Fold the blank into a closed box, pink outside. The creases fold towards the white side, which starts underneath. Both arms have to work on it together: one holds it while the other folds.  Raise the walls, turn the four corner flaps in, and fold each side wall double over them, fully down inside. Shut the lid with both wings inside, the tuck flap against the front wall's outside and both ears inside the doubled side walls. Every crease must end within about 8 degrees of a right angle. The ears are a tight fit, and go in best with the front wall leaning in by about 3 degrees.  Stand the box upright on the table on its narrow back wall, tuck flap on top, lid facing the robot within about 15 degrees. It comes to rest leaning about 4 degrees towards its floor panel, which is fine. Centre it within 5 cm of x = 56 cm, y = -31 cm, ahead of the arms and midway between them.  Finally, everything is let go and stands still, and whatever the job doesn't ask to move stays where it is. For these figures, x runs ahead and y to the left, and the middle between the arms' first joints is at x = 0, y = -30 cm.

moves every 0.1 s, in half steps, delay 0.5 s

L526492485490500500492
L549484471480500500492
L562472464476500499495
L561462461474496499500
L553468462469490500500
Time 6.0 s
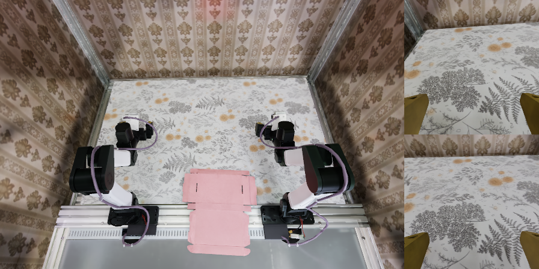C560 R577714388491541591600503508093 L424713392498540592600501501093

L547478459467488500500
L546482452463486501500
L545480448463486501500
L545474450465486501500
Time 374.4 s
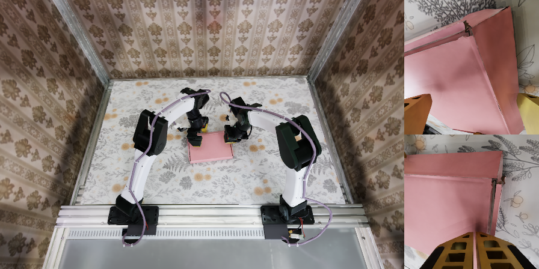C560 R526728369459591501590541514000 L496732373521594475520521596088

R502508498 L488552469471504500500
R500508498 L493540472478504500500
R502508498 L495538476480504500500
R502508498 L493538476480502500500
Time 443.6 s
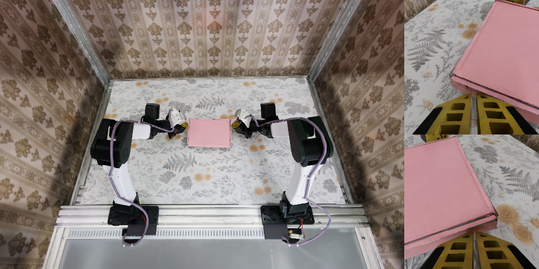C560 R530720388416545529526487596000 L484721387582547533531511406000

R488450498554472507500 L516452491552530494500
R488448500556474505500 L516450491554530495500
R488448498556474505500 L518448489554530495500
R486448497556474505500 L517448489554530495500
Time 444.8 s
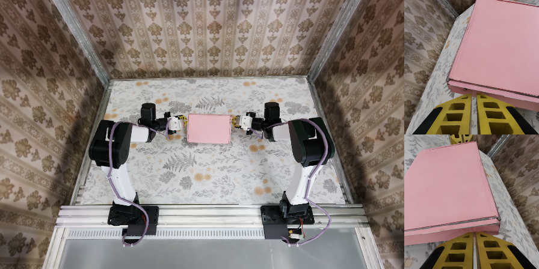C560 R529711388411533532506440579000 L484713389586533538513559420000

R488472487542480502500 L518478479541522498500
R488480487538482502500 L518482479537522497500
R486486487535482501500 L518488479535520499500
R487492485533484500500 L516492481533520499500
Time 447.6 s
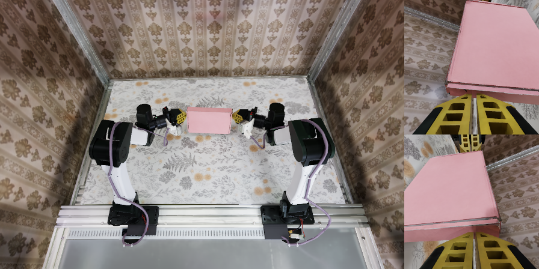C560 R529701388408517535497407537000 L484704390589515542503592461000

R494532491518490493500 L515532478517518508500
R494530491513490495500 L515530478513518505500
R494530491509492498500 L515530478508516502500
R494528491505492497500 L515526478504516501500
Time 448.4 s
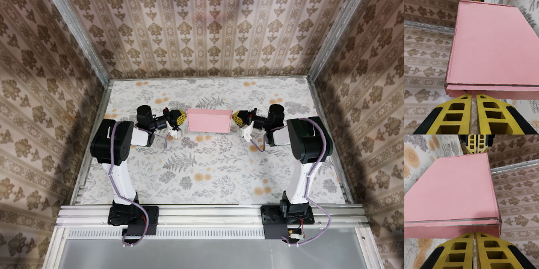C560 R529703387408517535491403524000 L483707390590515542496597474000

R493526493500494498500 L515524478500514500500
R493526493500494498500 L515524478500514500500
R493526493500494498500 L515524478500514500500
R493526493500494498500 L515524478500514500500
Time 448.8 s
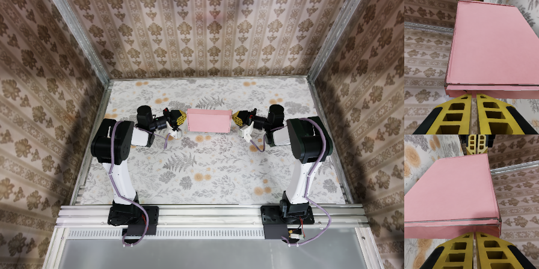C560 R529703387408517535491403523000 L483707390590515542495597475000

R493526493500494498500 L515524478500514500500
R493526493500494498500 L515524478500514500500
R493530493500494498500 L515526478500514500500
R493534493500494498500 L515530478500514500500
R493536493500494500500 L515534478500514500500
R493540493500494500500 L515536478500514500500
R495538493500494498500 L515538478500514500500
R495536493500494498500 L513538478500514500500
R495532493500494498500 L513536478500514498500
R495534493500494500500 L513534478502514498500
R495534493500494500500 L513532478502514498500
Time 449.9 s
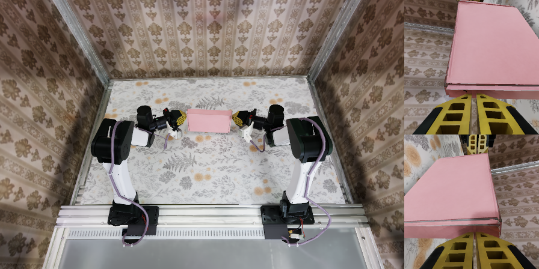C560 R529704387408517535491403522000 L483707390590515542495597475000

R496534491500494500500 L513528478500514500500
R496532491 L513528478500514500500
R496534491500494500500 L513530478500514500500
R495532493 L513528478500514500500
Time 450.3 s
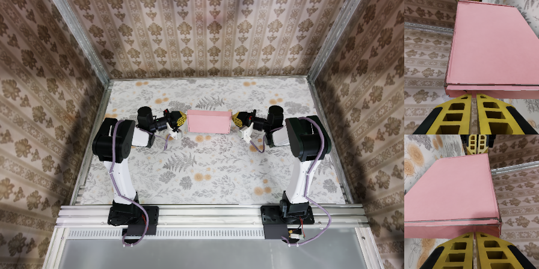C560 R529706387408517534490403522000 L483710390590515542495597475000

R495530493 L513528478500514500500
R496526491 L513528478500514500500
R496526491 L513528478500514500500
R496526491 L513528478500514500500
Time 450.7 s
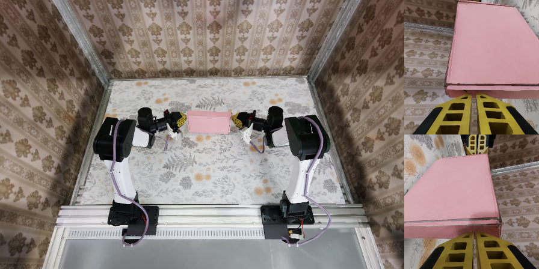C560 R529707387408517534490403522000 L483710390590515542495597476000

R495526493 L513528478500514500500
R495526493 L513528478500514500500
R495526493 L513528478500514500500
R495526493 L513528478500514500500
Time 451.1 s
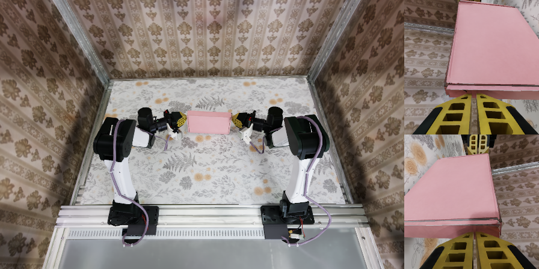C560 R529707387408517534490403522000 L483710390590515542495597476000

R495526493 L513528478500514500500
R495526493 L513528478500514500500
R495526493 L513528478500514500500
R497526493 L513528478500514500500
R495528493 L513530478500514500500
R495530493 L512530480500514498500
R495532493 L512532480500514498500
R497532493 L514532482500514500500
R497534493 L514528482500514500500
R497534493 L514528482498514500500
R497534493 L514528482498514500500
R497534493496496499500 L514528482498514500500
R497534493496496499500 L514528482498514500500
R497534493496496499500 L514528482498514500500
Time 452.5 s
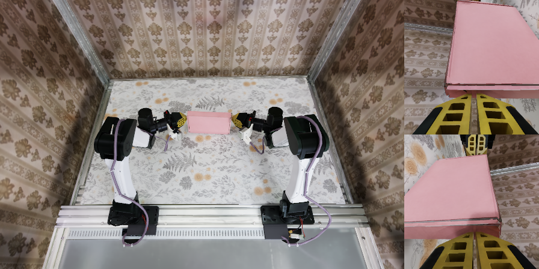C560 R529707387407516534491403521000 L483711390590515542495597476000

R497534493496496499500 L513528484500514500500
R497534493496496499500 L513528484500514500500
R497534493494496499500 L514528482498514500500
R497534493494496499500 L513528484498514500500
R497534493494496499500 L513528484498514500500
R497534493494496499500 L513528484498514500500
R497536493494496499500 L513528484498514500500
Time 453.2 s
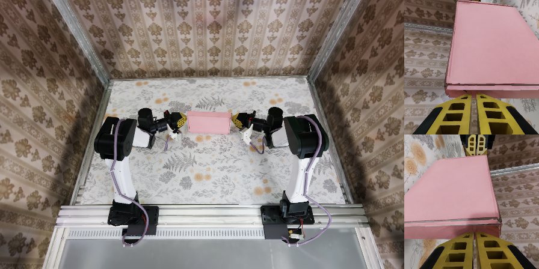C560 R529707386407516534491402520000 L483711390590515542495597476000

R497534493494496499500 L513528484498514500500
R497534493494496499500 L513528484498514500500
R497532493 L511526486498512500500
R497530495496498499500 L511524488498510500500
R499528496 L508522489498508500500
R498524498 L507522493500508500500
R498522498498498500500 L505520495500506500500
R498520498 L505518497500504500500
R500518500500500500500 L502516498500502500500
R500516500 L500516502
R502516500 L498516502
R504516501 L498516502
R506516499 L496516501
R508516500 L494516501
R510516500 L491516502
R512516500 L489516502
R516516503 L488516500
R518518504 L487516502
R523518507 L484516501
R529518508500506498500 L479516502
R533518511500508498500 L475516503
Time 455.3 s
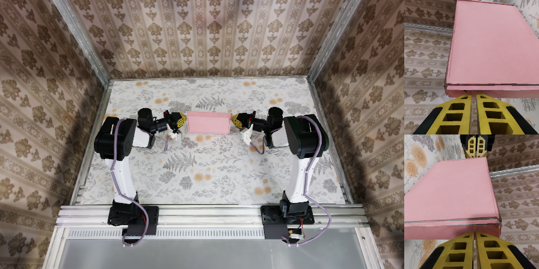C560 R529707386407515532491402520000 L483711390590515542495597476000

R536518511500508498500 L472518507
R540518514500510498500 L465518511500494502500
R546518515500512498500 L458518514500492502500
R543518519500514498500 L460520518500490502500
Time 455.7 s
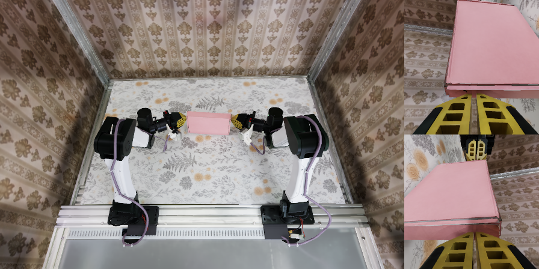C560 R529707385406515530491402520000 L483711389591514540495597476000

R547520520501514496500 L458520518499488504500
R552518523501516496500 L451520523499486504500
R552518525501518496500 L450520525499486504500
R548520526499518496500 L452522525499484504500
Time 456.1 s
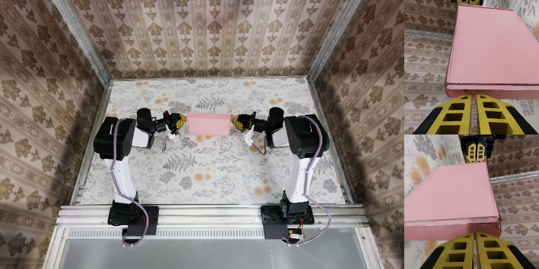C560 R529707383405514527491402519000 L483710387592513536495597476000

R542520525499518496500 L458522524497484504500
R540520524499518496500 L460522525497484504500
R541520527497520495500 L460522525497484504500
R541520527496520497500 L460522525497484504500
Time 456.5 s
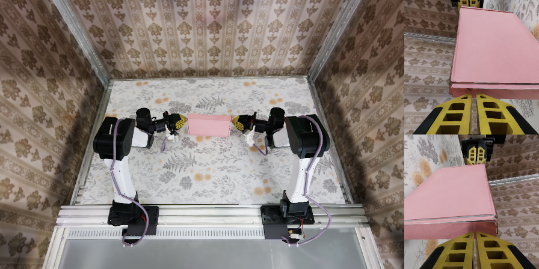C560 R530706382404514525491402518000 L482710386593512534495597477000

R536520524496518497500 L465522521497484504500
R523518519496514497500 L478522516497488504500
R510514512498508498500 L490520510495492503500
R503514507 L494520507495494503500
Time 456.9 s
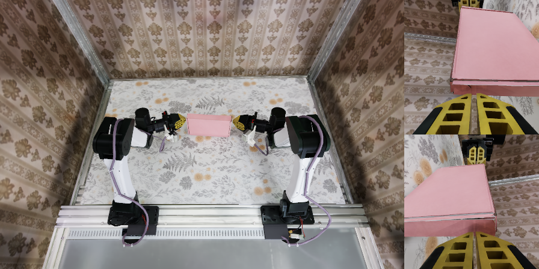C560 R531706382404514525491402518000 L481710387593512534495597477000

R502512502 L495516505496494501500
R502512500 L497510504
R500510500 L498504502
R500506500
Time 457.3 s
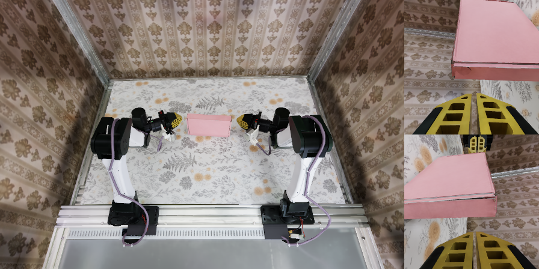C560 R535707385406514532491402518000 L478711389592513538495598478000

hold
hold
hold
L500496500
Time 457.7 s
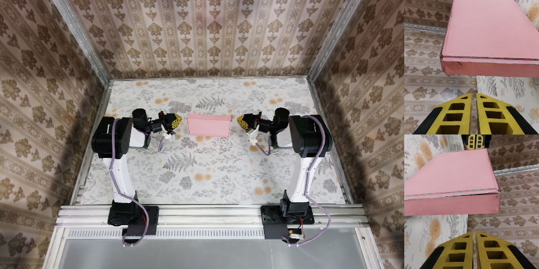C560 R535708386407515533491402519000 L477713390590515540495597476000

L500496500
L500496500
L502496500
L502496500
R500504498483500503530 L489492492
R503508496466500505530 L477490483
R503510495452500507519 L468486475
R503504495445500509500 L467476471504504499500
R503492496445500511500 L472462466508508500500
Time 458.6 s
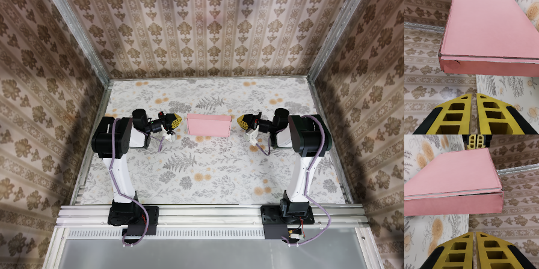C560 R535709386407515533491402519000 L477713390590515541495597476000

R503482496447498512500 L475456464510512500500
R501476496447498512500 L488462471510512500500
R501472494446498514500 L498474477508512502500
R500474492444496513500 L508484479504512501500
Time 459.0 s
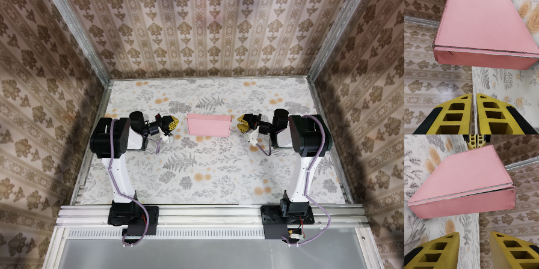C560 R536714385407521530492408539029 L471716388588516544497596471000

R500476490444496515500 L510484482504510501500
R494474489446496514532 L509482484504510501500
R491474486448496514532 L509482486504510501500
R486474487450496514517 L508482489504508501500
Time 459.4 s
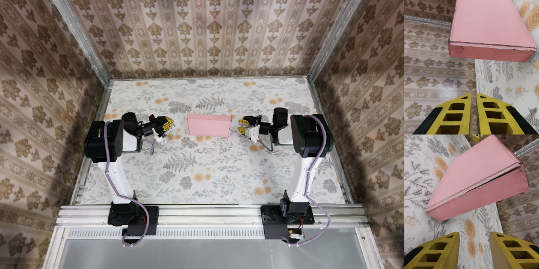C560 R537717385407526526496422563029 L467712386589515544497597474000

R484474489452496515500 L506490493502506500500
R482476488450496514500 L505496497
R480480486450496514500
R478484485448496516500
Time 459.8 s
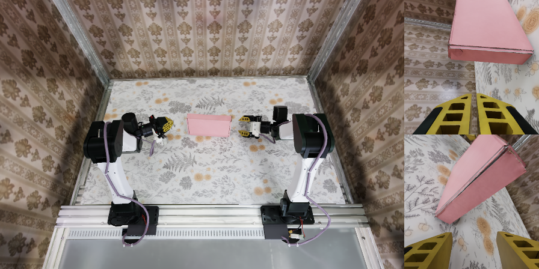C560 R538718385406529520499442581061 L468712384589515542496597475000

R479490483446496516500 L499498504
R479494483443496517500 L499496504
R477494483443494517500 L499496504
R475494483443494517500 L499496504
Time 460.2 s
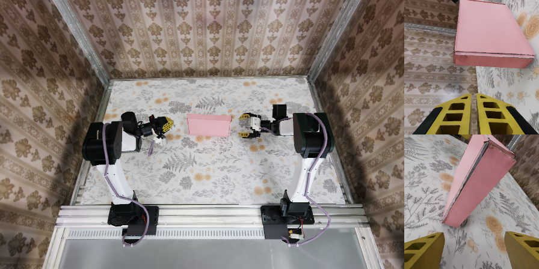C560 R538718386406529515503461592061 L468711383590514540495597475000

R473492482443494517500 L499496504
R475488483458494514500 L499496504
R479484483473494513500 L499496504
R482480486483494511500 L500496502
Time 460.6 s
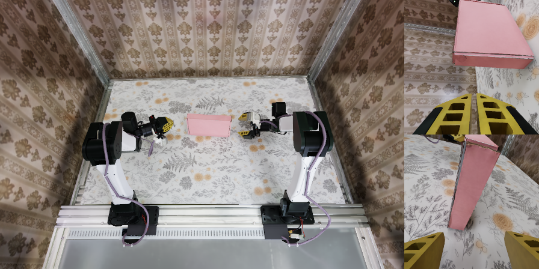C560 R538719386405528511506483598061 L468711383590515540495597475000

R484480491490494510500
R483478492492494511500
R483478494494494511500
R485482495496496509500
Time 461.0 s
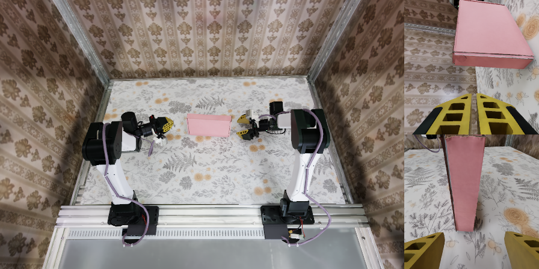C560 R536721385404527505507503600061 L468711383590514540495597475000

R491488496499498506500
R496494499
hold
hold
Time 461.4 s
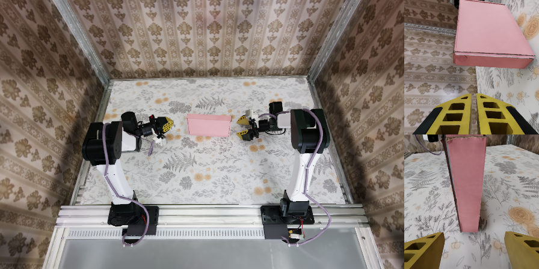C560 R535719385403525503505507600061 L468710383590514540495597476000

hold
hold
hold
hold
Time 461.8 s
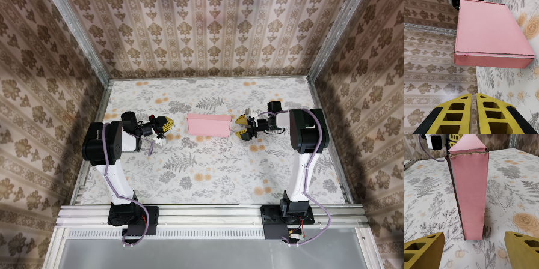C560 R534719384403523502504509599061 L468710383590514540495597476000

hold
hold
hold
hold
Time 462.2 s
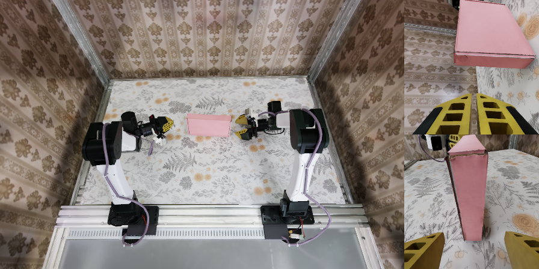C560 R534718384403523502504508600061 L468710383590514540495597476000

hold
hold
R490498500500500500495
R477500502500500500495
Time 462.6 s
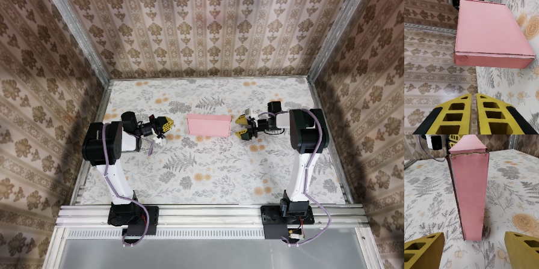C560 R534719384403523502504508600061 L468710383590514540495597476000

R467500503
R462498507
R467496512
R474498515
R480496516505504497500
R489498516505504497500
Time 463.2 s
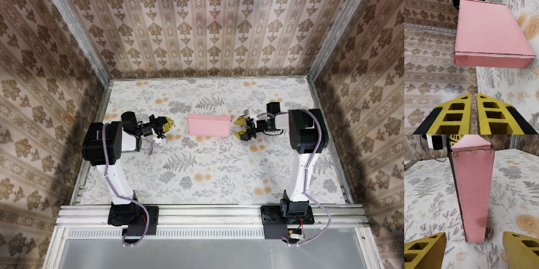C560 R531719383402522501503509600057 L468710383590514540495597476000

R489500514503504496500
R489502514503506496500
R485504511503504496500
R483504511
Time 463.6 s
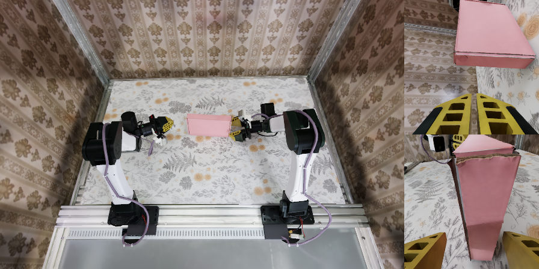C560 R526719383402521500502510600057 L468710383590514540495597476000

R489504512
R496506511501506496500
R500506512501506496500
R502508511501506496500
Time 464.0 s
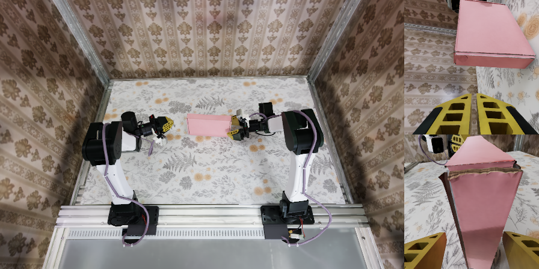C560 R523719383402521500502509600057 L468710383590514540495597476000

R502506511
R502506511
R500506508
R501504504
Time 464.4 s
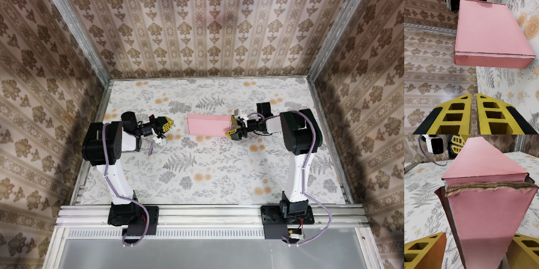C560 R522719383402521500502509600057 L468710383590514540495597476000

R502504502
hold
hold
hold
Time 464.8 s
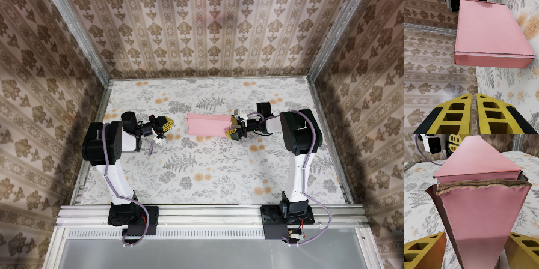C560 R522719384403522502504508600057 L468710383590514540495597476000

R500502500500498500495
R500502500500498500495
R500502500500498500495
R500502500500500500495
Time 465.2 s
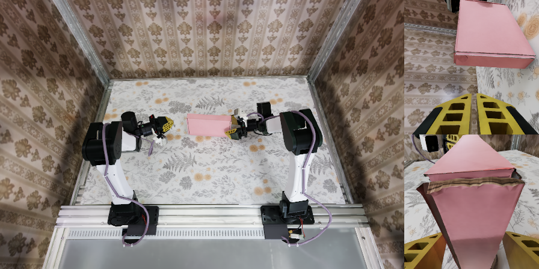C560 R523719385403523503505508600057 L468710383590514540495597476000

R500502500500500500495
R500502500500500500495
R500502500500500500495
hold
hold
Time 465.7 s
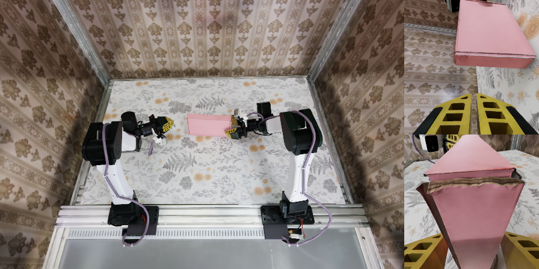C560 R523719385403523503505508600049 L468710383590514540495597476000

hold
hold
hold
R500500500500500500495
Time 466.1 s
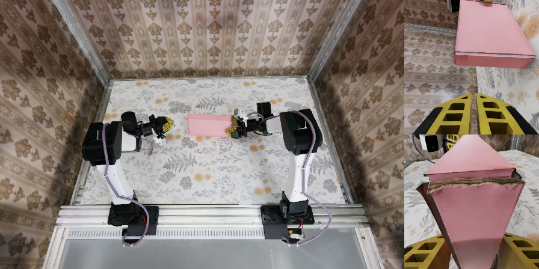C560 R523719385403523503505508600043 L468710383590514540495597476000

R500500500500500500495
R500500500500500500495
hold
hold
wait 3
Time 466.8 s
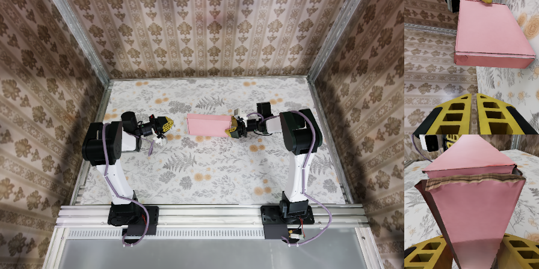C560 R523719385403523503505508600037 L468710383590514540495597476000

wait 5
R500500500500500500495
R500500500500500500495
R500500500500500500495
hold
hold
hold
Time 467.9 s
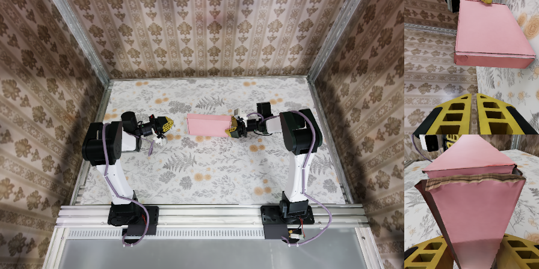C560 R523719385403523503505508600033 L468710383590514540495597476000

hold
R500500500500500500495
R500500500500500500495
hold
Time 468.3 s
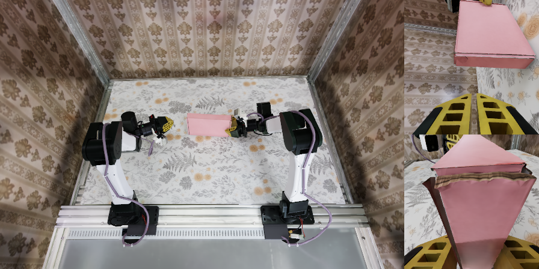C560 R523719385403523503505508600030 L468710383590514540495597476000

R500500500500500500509
hold
hold
hold
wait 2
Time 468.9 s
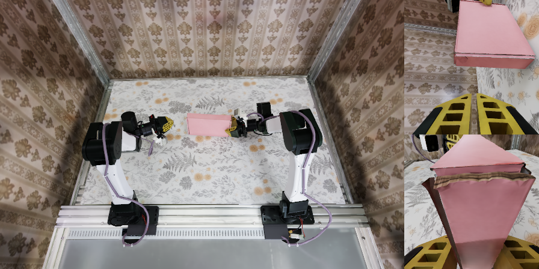C560 R523719385403523502504508600029 L468710383590514540495597476000

R500494500
R500490500
R500484500
R500480500
R500476500
R500470500
R500470500
R500470502
R500470502
R500470502
R500470502
R500470502
R500472502
R499474506
R498480508506500501500
R499488506
R499496504
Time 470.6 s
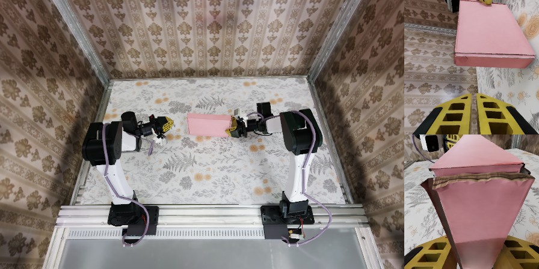C560 R523719384403523502504511599030 L468710383590514540495597476000

hold
hold
R500496510
R500494520
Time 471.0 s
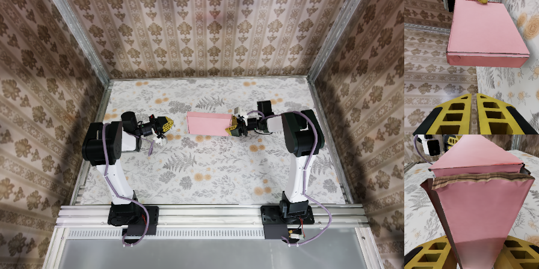C560 R523716384403523502505509599029 L468710383590514540495597476000

R499494535
R500502541
R502516541
R505532538490498500500
R505548544484498499500
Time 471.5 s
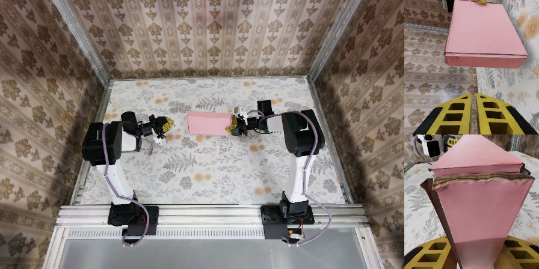C560 R522715386403523503504508600029 L468710383590514540495597476000

R506550552484498499500
R508546559486500499500
R512544562486500499500
R512546560484500501500
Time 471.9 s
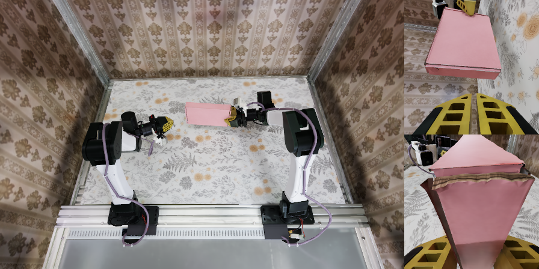C560 R521708394403522504504501600029 L468710383590514540495597476000

R512550560484500501500
R514554554482498500500
R513556546482498500500
R512556531482498500500
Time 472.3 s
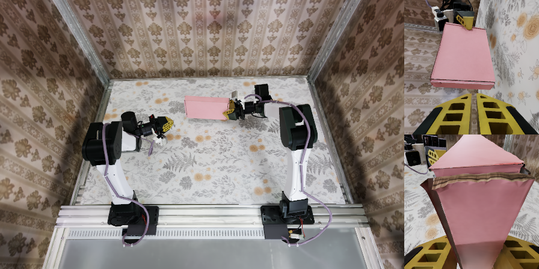C560 R520708405403523503504501600029 L468710383590514540495597476000

R512558519481498502500
R511560515481498502500
R512558511483498503500
R513558509483498503500
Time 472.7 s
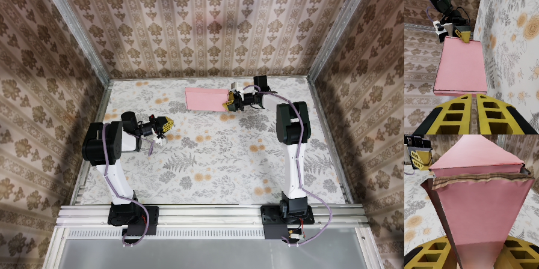C560 R520708417403523504504500600029 L468710383590514540495597476000

R513556507485498503500
R514556511485498503500
R513556507485498503500
R513558505485498503500
